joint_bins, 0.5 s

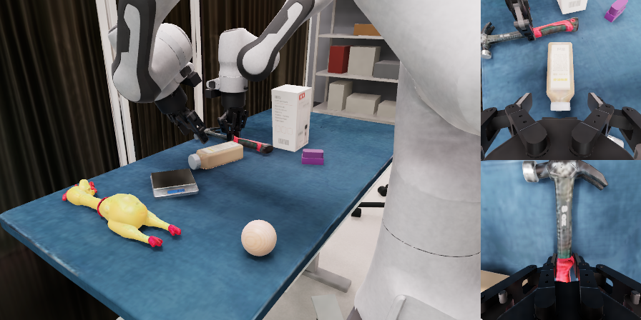R joints -15 41 23 -106 -25 143 -21, 629 -173 26, 0 0 -100, -2 -100 0, 24. L joints 24 40 -39 -108 -10 137 58, 596 36 95, -13 -49 -86, -97 25 0, 85. Camera -26 668 390, 55 -74 -38, -80 -60 0

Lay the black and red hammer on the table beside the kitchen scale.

128 127 128 127 128 128 128 1 128 126 129 127 129 128 127 254
